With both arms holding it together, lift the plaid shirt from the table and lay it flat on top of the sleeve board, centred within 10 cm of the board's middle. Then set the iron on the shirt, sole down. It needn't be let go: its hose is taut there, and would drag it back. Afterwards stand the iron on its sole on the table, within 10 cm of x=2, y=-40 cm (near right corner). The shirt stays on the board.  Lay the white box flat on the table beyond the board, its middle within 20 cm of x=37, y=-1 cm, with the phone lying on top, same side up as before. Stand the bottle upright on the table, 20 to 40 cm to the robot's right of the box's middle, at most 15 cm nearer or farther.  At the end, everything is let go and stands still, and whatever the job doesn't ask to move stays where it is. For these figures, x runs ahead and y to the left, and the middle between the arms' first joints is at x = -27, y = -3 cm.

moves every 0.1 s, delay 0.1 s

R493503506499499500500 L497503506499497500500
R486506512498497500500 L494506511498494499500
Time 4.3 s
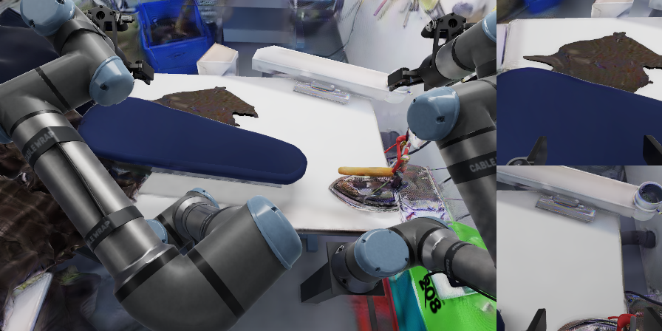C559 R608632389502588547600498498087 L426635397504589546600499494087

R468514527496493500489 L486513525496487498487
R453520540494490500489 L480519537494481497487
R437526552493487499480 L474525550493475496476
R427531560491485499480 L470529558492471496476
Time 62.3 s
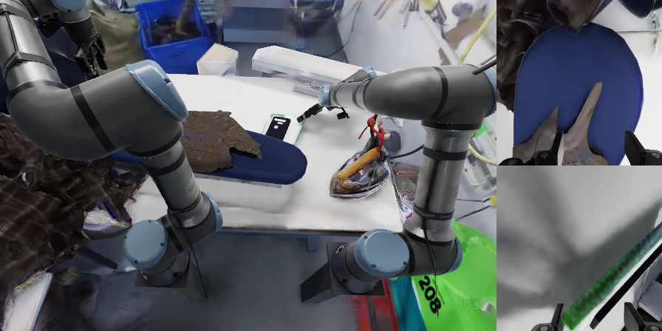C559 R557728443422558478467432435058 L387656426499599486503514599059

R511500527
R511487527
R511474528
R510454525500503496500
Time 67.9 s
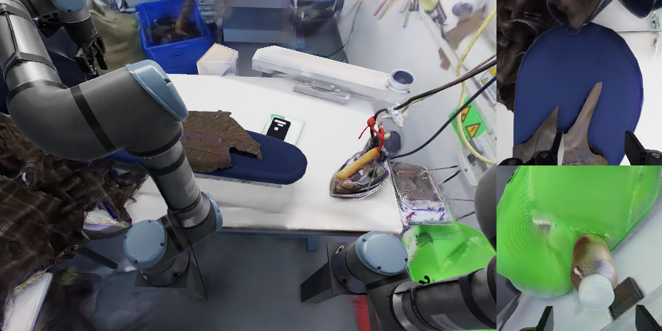C559 R723695278517597482571500570076 L387656426499599486503514599059

R503499498
R502499499
hold
hold
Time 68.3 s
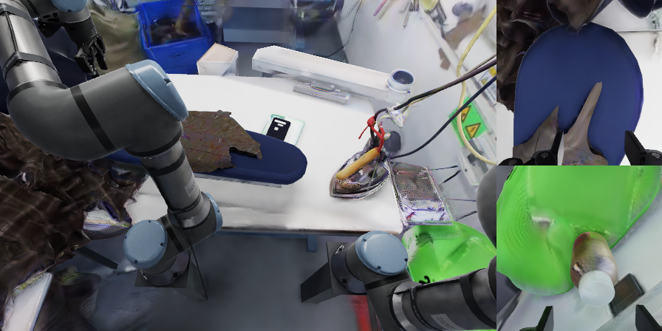C559 R724695278517597482571500570076 L387656426499599486503514599059

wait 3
R505513499
R510525498
R513534497
R513540495
R511540494
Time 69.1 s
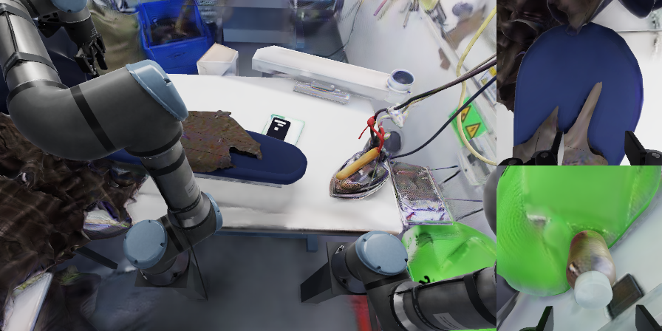C559 R726700277518597482571500570076 L387656426499599486503514599059

R509540494
R507538493
R505537493
R503528495
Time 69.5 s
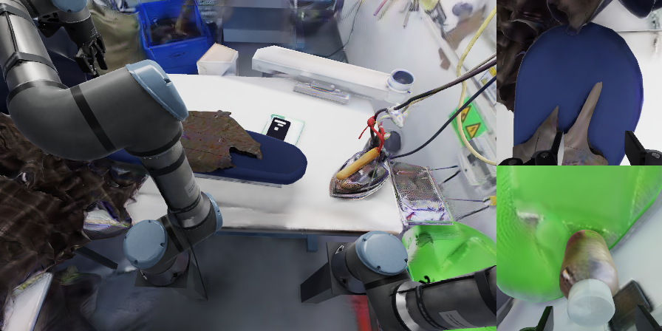C559 R729709276518597482571500570076 L387656426499599486503514599059

R502520496
R500512498501500501460
R500507499501500501460
R499504499501500501460
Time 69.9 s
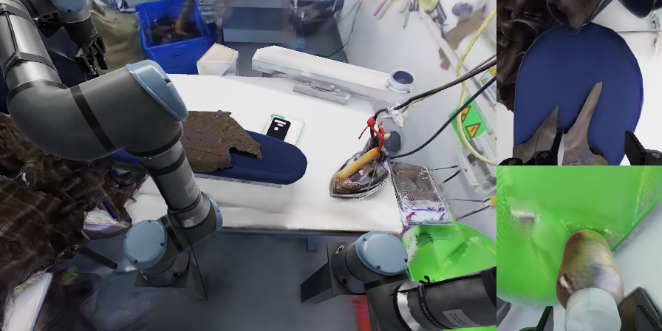C559 R729714275517597483571500570076 L387656426499599486503514599059

R499502500
R500501500500500500460
R500500500500500500460
R500500500500500500460
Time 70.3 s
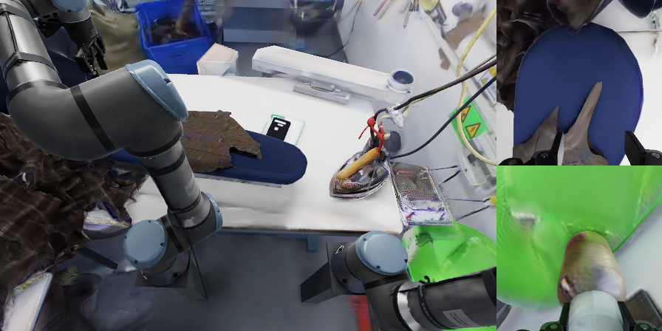C559 R729714275517597483571500570046 L387656426499599486503514599059

R500500500500500500460
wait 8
R497488504
R494477509
R488464516500499500490
R485454522
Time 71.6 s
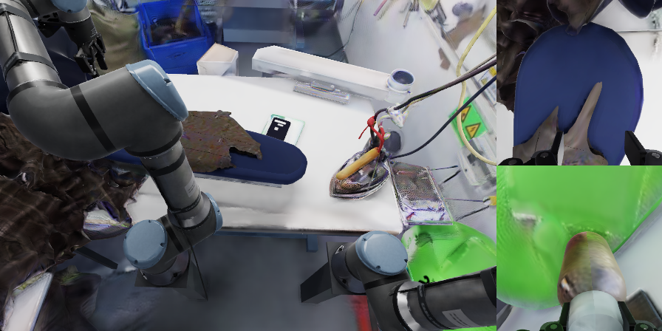C559 R728712276516597483571500570046 L387656426499599486503514599059

R474445535500496499490
R465438546500494499490
R453433554500491499490
R444431559500490500490
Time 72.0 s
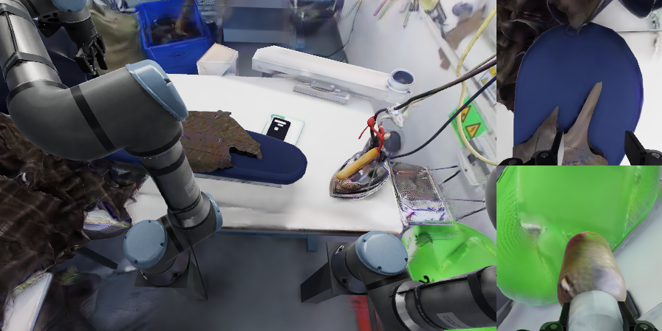C559 R721698285517597484569500573046 L387656426499599486503514599059

R432432557500487500490
R424434553500486500490
R415439546499484500490
R408443540499483500490
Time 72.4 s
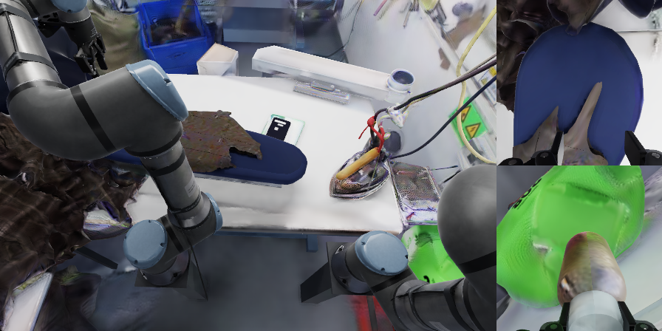C559 R705682299519597486561500580046 L387656426499599486503514599059

R403447535500482500490
R400451532500481500490
R399455534500479500490
R399458536500478499490
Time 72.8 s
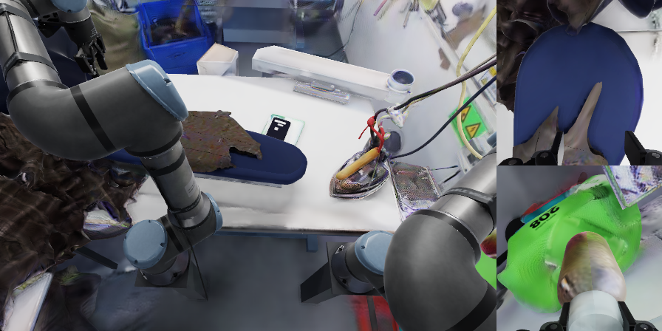C559 R681669307521597489548500588046 L387656426499599486503514599059

R401462543500475499490
R403466548500473499490
R407470555500471500490
R410473561500469500490
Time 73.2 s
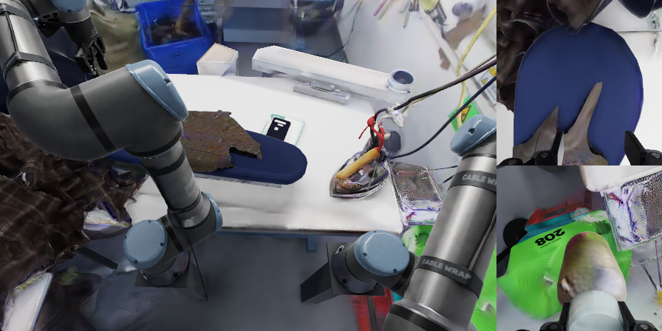C559 R656660318523597493528500596046 L387656426499599486503514599059

R412476566500468500490
R413478569500468500490
R412481570501469499490
R411483571501469500490
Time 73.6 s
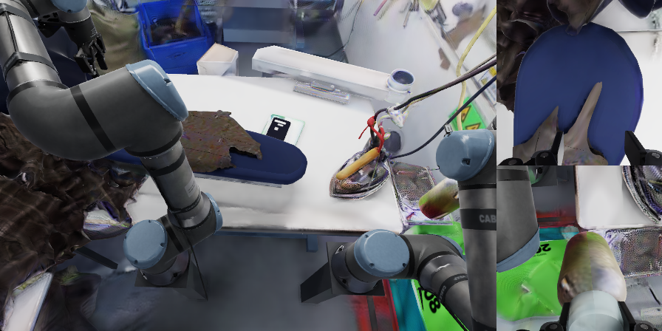C559 R634654334524597499502501600046 L387656426499599486503514599059

R409485569501471500490
R406487568500472500490
R404489566500475500490
R402491564500476500490
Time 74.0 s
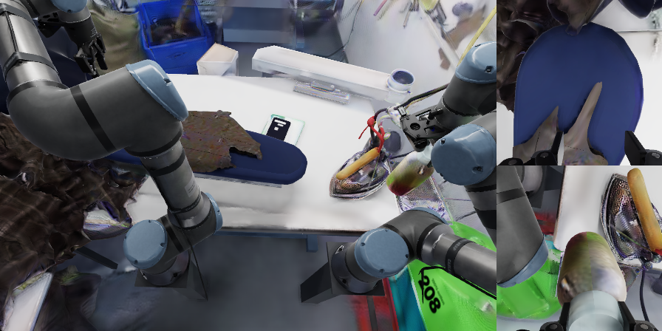C559 R612651350523597505477500597046 L387656426499599486503514599059

R400493563500478500490
R399494562500479500490
R398495562500479500490
R398496562501480500490
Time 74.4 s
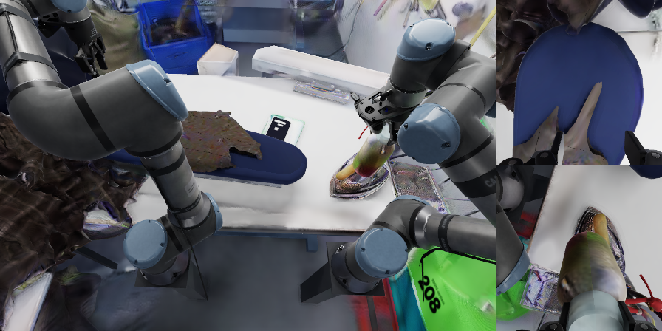C559 R588649365522597509460501592046 L387656426499599486503514599059

R405497569501480500490
R413497576501480500490
R444499587500482500490
R472500596500485500490
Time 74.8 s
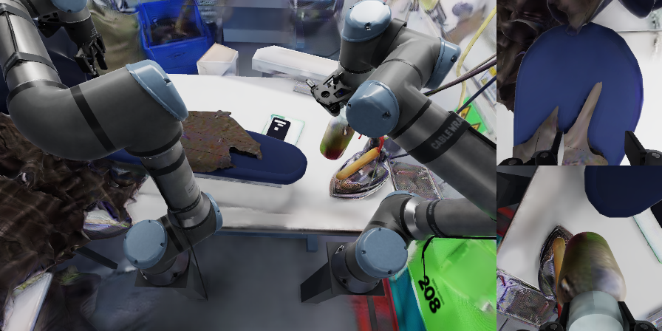C559 R565648381520597513445500584046 L387656426499599486503514599059

R509502598500489500490
R538503597500493500490
R559504593501496500490
R572505590
